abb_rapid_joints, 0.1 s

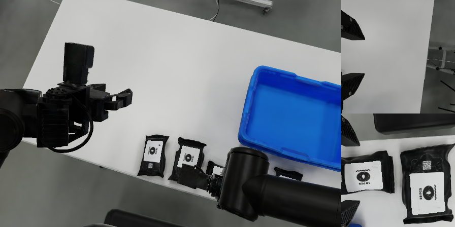R joints -54 -29 107 -100 -43 67 -12, 293 -131 40, 23 -6 -97, 97 -2 23, 90. L joints 5 29 0 -128 87 65 56, 401 201 263, 57 -13 -81, -1 -99 15, 59. Camera 152 -1 1013, 29 8 -95, 25 -97 0
T_ROB_R: MoveAbsJ [-54.3,-28.6,106.9,-99.6,-42.8,66.8,-11.9], vmax, fine, tool0;
T_ROB_R: g_MoveTo 89.5;
T_ROB_L: MoveAbsJ [4.6,29.3,0.2,-127.7,86.6,65.2,55.6], vmax, fine, tool0;
T_ROB_L: g_MoveTo 58.6;

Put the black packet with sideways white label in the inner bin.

T_ROB_R: MoveAbsJ [-53.8,-27.6,107.9,-96.7,-41.7,64.9,-10.9], vmax, fine, tool0;
T_ROB_R: g_MoveTo 89.2;
T_ROB_L: g_MoveTo 59.5;
